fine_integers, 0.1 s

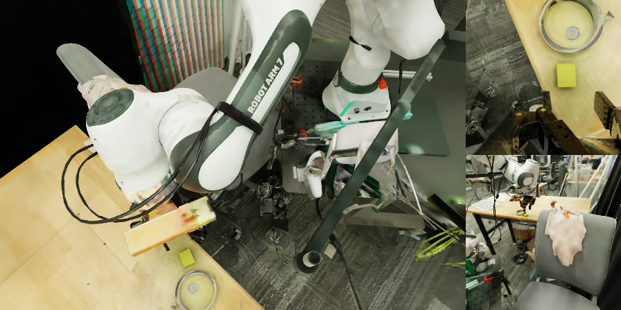R 451 532 49, -17 30 -94, 88 48 -1, 50. Camera 336 652 686, 2 -46 -89, -100 -7 1
45111,53152,4863,-14404,-24266,-2463,4988

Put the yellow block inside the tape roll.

44589,54727,2886,-13988,-24549,-2408,4991
